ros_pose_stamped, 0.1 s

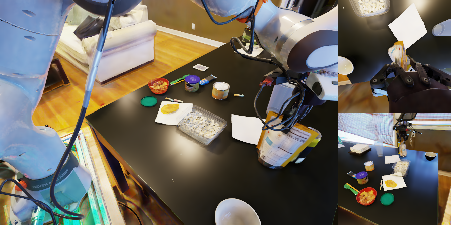R 668 -287 166, 5 0 -100, 100 5 5, 49. Camera 141 -406 573, 40 64 -66, 84 -55 -2
pose: {position: {x: 0.6677, y: -0.2870, z: 0.1661}, orientation: {x: 0.688, y: 0.725, z: 0.017, w: 0.017}}
gripper: {position: 0.0488}

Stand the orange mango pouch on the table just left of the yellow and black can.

pose: {position: {x: 0.6659, y: -0.2864, z: 0.1700}, orientation: {x: 0.688, y: 0.726, z: 0.016, w: 0.017}}
gripper: {position: 0.0524}
